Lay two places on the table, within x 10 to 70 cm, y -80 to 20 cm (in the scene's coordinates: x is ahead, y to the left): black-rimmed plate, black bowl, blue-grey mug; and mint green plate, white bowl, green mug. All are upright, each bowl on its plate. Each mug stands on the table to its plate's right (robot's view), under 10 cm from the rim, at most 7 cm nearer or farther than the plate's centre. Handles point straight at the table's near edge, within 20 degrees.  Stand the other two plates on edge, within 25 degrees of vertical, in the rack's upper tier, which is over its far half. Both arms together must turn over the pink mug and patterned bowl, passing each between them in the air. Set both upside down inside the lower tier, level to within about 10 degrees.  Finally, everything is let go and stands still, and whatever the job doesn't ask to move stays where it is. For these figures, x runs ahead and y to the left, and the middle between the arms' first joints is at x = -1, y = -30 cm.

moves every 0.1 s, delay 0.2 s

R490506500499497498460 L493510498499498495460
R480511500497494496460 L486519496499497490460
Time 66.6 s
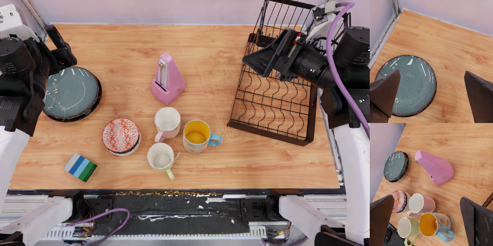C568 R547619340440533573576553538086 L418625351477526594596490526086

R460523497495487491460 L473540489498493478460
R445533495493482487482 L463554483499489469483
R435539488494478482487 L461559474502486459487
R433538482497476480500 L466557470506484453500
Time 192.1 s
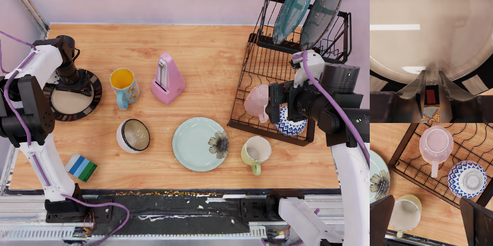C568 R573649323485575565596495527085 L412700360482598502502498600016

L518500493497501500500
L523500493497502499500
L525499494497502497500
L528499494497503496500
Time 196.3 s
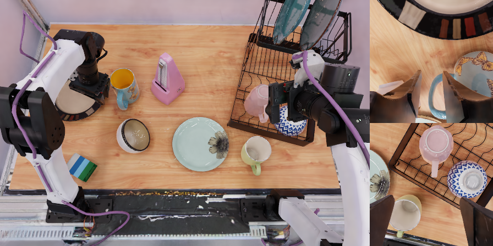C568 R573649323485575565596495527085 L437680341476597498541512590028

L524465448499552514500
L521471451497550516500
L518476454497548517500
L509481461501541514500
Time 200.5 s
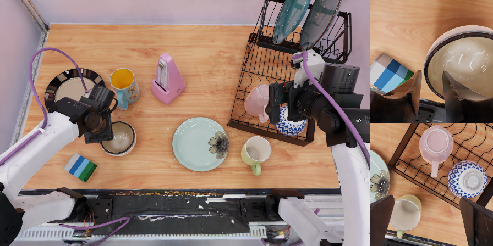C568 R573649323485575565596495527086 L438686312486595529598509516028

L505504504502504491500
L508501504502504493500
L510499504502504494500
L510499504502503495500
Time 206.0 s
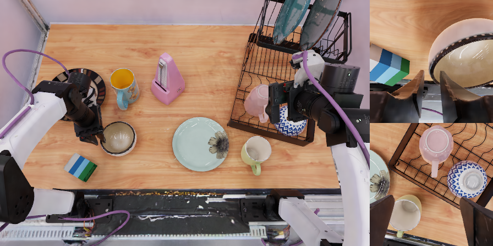C568 R573649323485575565596495527086 L437686311509600503597490524021

L500500499500500500480
L500500499500500500489
hold
hold
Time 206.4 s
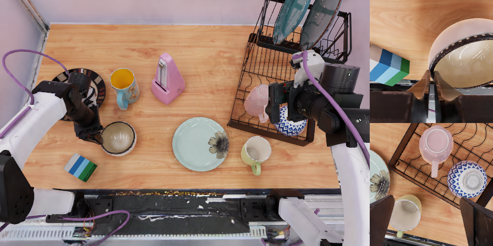C568 R573649323485575565596495527086 L437686311509600503597490524005

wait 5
L500488500
L500475500
L499456502
L499440502
L494441508501493499497
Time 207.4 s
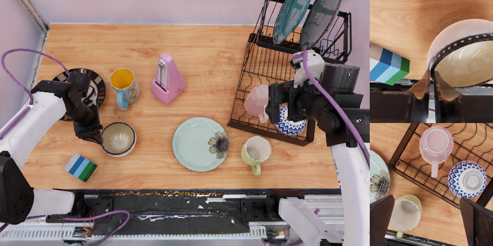C568 R573649323485575565596495527086 L437683311509600503597491524004

L487449511500486499497
L478464515497473499497
L474473521496463499497
L471486530496453499497
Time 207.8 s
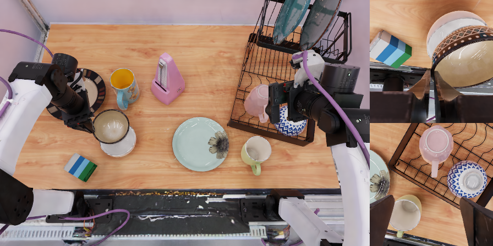C568 R573649323485575565596495527086 L433667315509599508594489533004

L468495538497447499497
L468503543498444500497
L468508548500442500497
L468510551502441500497
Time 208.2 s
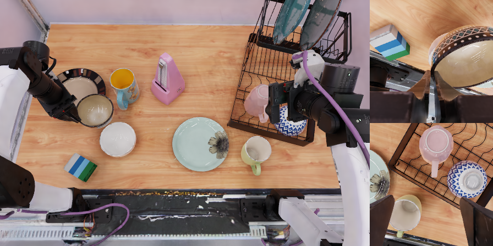C568 R573649323485575565596495527086 L421665323505600507569492572004

L467511554505440500497
L468513555506442500497
L470515554506444500497
L475516547506454500497
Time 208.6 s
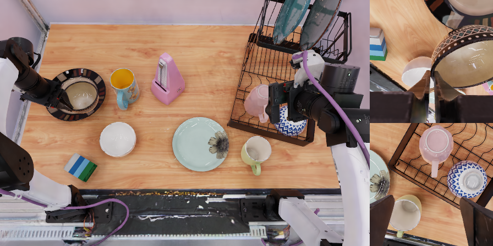C568 R573649323485575565596495527086 L411670332500600506522494597004

L479516541506462501497
L485521531507474501497
L489527524506483501497
L493528517504490501497
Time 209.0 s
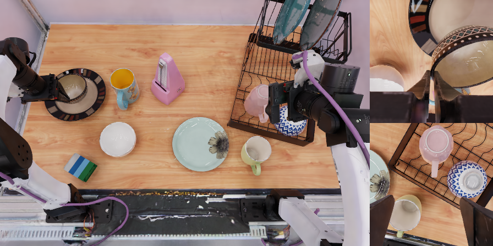C568 R573649323485575565596495527086 L406676341498600507485493599004

L494523514503493501497
L494517516504495501497
L494515515505496502497
L495511513504496501497
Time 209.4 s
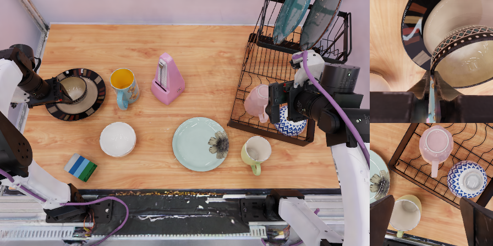C568 R573649323485575565596495527086 L405683341497600507479492598004

L495508511503497501497
L495504511503497501497
L495503511503497501497
L496503510502497501497
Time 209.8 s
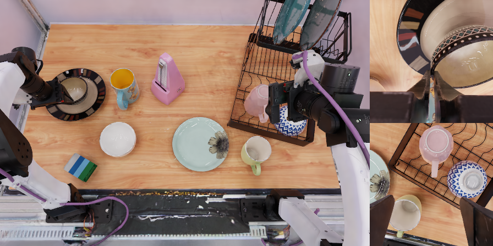C568 R573649323485575565596495527086 L405685342497600509479491597004

L496503509502497501497
L496503508501497501497
L497502506
L497501504
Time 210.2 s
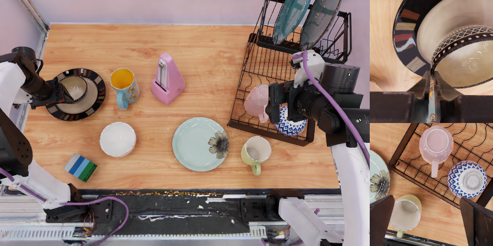C568 R573649323485575565596495527086 L405686343496599510478489597004

L498500503
L498500502
hold
hold
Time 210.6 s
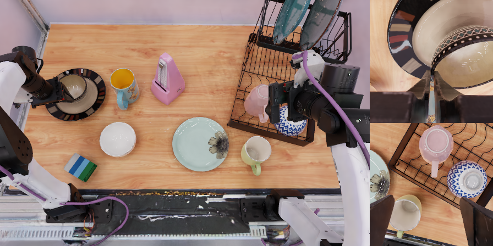C568 R573649323485575565596495527086 L404686345496599511476489596004

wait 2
L500499499500501500527
L500499498500500500527
L500500498500501500523
L501500498
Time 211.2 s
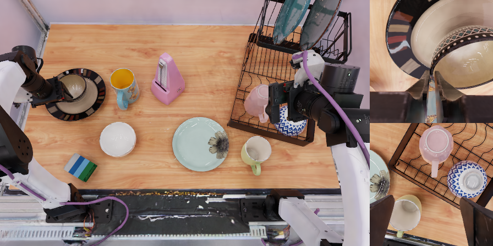C568 R573649323485575565596495527086 L404686345496599511476489596029

L501500498
L501500498
L501500498
L501500498
L501500498
L502490497
L503479496
L514473490499506500500
L524468486498512501500
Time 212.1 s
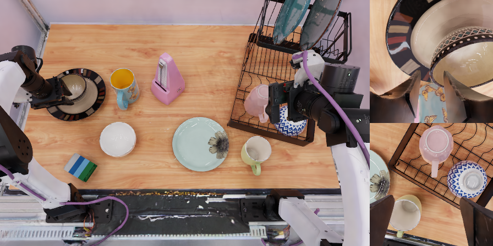C568 R573649323485575565596495527086 L404686345496599511476489596030

L539472479499523504500
L549476475499533507500
L556482470499542509500
L557490463496547511500
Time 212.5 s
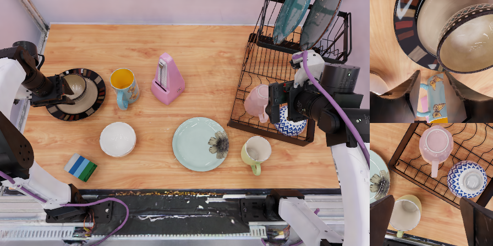C568 R573649323485575565596495527086 L412679342495599512491488599030

L557496460495550512500
L557498460494551514500
L556497460497552514500
L555494462499552514500
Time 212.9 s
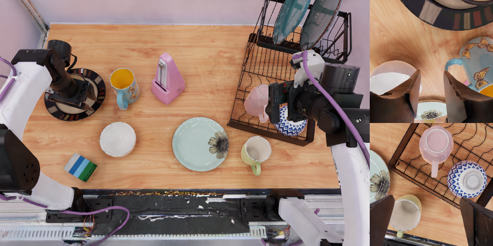C568 R573649323485575565596495527086 L433676335491599513540491591030

L551496463499551515500
L548498466499550515500
L540501470499543515500
L534503476500537513500
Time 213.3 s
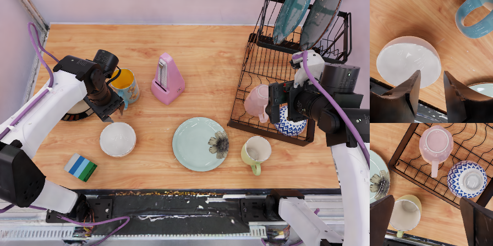C568 R573649323485575565596495527086 L454675325488598519582499557030

L522511485500526510500
L513519492501517507500
L504516497501509505500
L501513499500505504500
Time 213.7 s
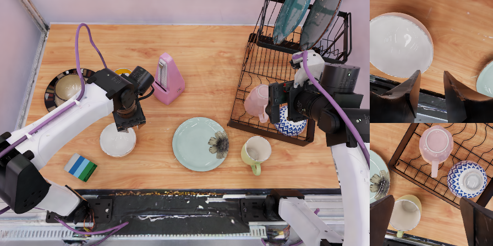C568 R573649323485575565596495527086 L465677318487597522596506528030

L501507501501503503500
L501505501501502503500
L500505500500502503500
L500505500500502503500
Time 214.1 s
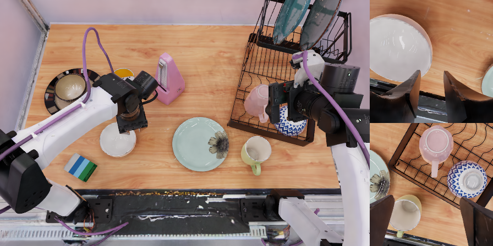C568 R573649323485575565596495527086 L465679318487596523596507526030

L499505500
L500503499
L500502499
hold
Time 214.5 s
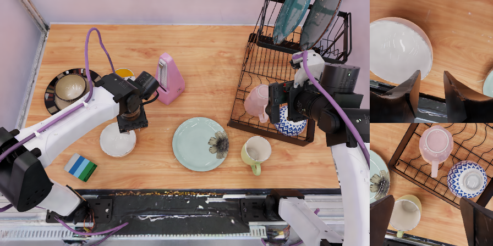C568 R573649323485575565596495527086 L465680318485596524596509525030

hold
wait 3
L499508498
L498516496
L497522496
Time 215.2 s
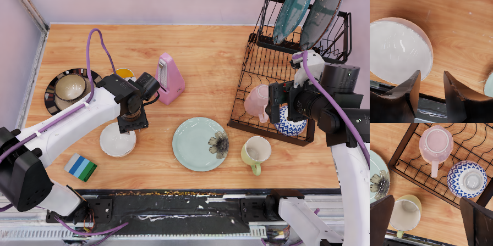C568 R573649323485575565596495527086 L465680318484596524597510524030

L499522499
L502519503
L503517504502500497500
L504511505
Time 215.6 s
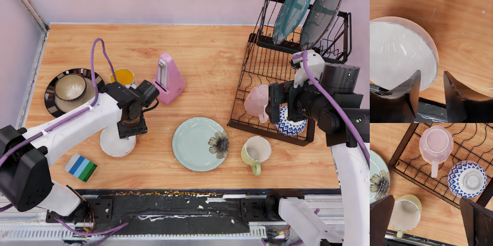C568 R573649323485575565596495527086 L463688315483596522596512524030

L504505504
L504501504
L503499502
L502499501
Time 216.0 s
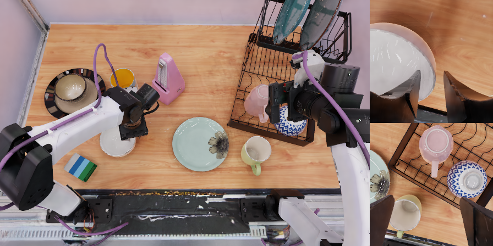C568 R573649323485575565596495527086 L463691316484596523597511524030

hold
hold
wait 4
L501499500500500499470
L501499500500500500470
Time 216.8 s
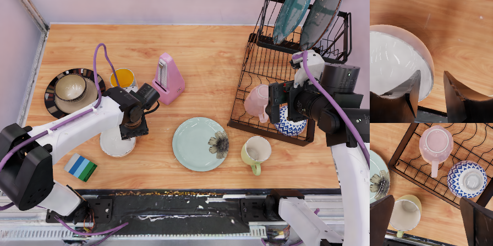C568 R573649323485575565596495527086 L464691316484596523597510523030

L501499500500500500482
hold
hold
hold
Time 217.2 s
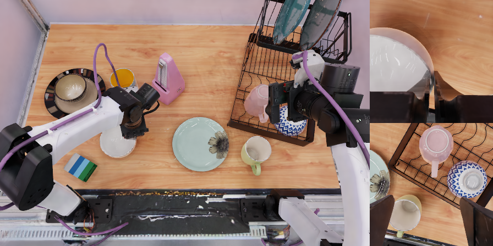C568 R573649323485575565596495527086 L464691316485596523597510523004

L501488500
L501476500
L509464498499506500497
L517456495499513500497
L525460489497526500497
L530469482495538501497
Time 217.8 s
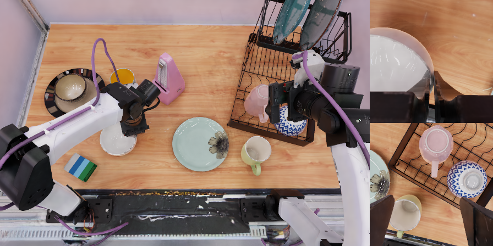C568 R573649323485575565596495527086 L466684318487596524597508521004

L532477479493548502497
L534482479493553503497
L538485480494556502497
L540487481496558502497
